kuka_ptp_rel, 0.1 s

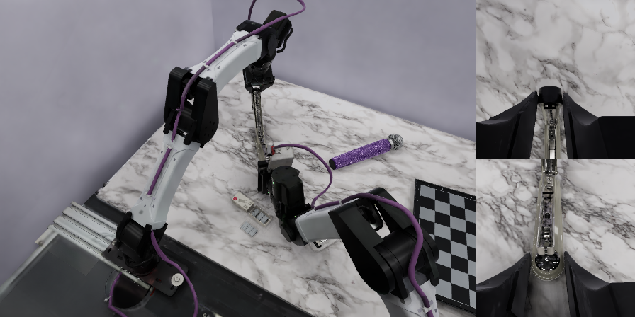R joints 56 138 73 51 18 3, 377 161 18, 78 59 -23, 61 -79 1, 37. L joints -6 142 141 -61 -23 -37, 563 299 129, 47 35 -81, 61 -79 1, 28. Camera -111 -6 726, 54 29 -79, 47 -88 -1

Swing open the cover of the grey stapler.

R: GRIP(0.0)
L: PTP_REL {A1 0.06, A2 -0.18, A3 -0.16, A4 -0.06, A5 0.12, A6 0.00}
L: GRIP(24.1)
